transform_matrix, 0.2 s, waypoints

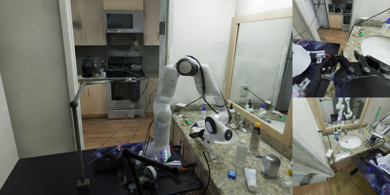R 273 50 45, -17 89 -42, 98 18 -1, 47. Camera -408 -1120 744, 25 92 -30, 97 -26 0
matrix: -0.066 0.984 -0.168 0.273 0.417 0.181 0.891 0.050 0.907 -0.011 -0.422 0.045; gripper: 0.047

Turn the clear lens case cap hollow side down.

matrix: -0.072 0.985 -0.157 0.262 0.412 0.173 0.894 0.046 0.908 0.000 -0.419 0.044
